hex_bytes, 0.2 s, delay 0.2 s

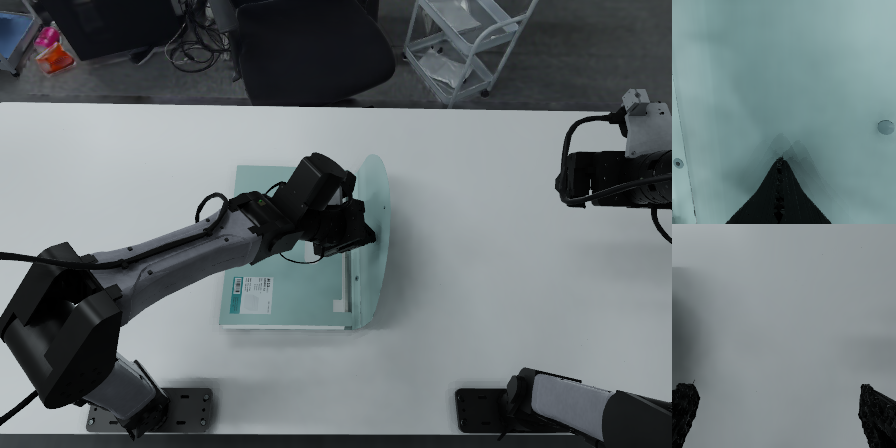R 369 499 307, 0 88 47, 100 0 -1, 94. L 74 670 303, 72 67 16, 68 -73 1, 0. Camera 809, 2 90 44, 100 -2 0

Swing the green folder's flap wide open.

8008008008008008000008637077469B779C830FFF
